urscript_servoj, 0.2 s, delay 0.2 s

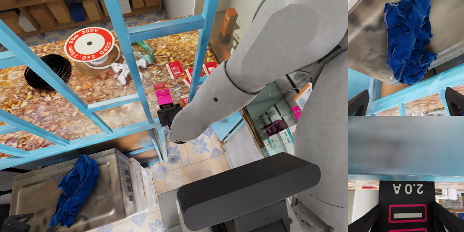R joints 44 -186 -32 125 2 -45 32, 517 15 40, 81 2 -59, -4 100 -1, 57. L joints 16 156 -69 -138 -105 9 -24, 209 513 103, 40 -14 -91, 59 80 13, 89. Camera 166 89 722, 40 -13 -91, -30 -95 0
servoj([0.7748, -3.2412, -0.5557, 2.1851, 0.0410, -0.7890, 0.5625]) # right
rq_move(94) # right
servoj([0.2864, 2.7243, -1.2007, -2.4041, -1.8308, 0.1496, -0.4124]) # left
rq_move(3) # left

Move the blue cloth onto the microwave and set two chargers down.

servoj([0.7762, -3.2434, -0.5556, 2.1866, 0.0401, -0.7876, 0.5625]) # right
rq_move(44) # right
rq_move(0) # left
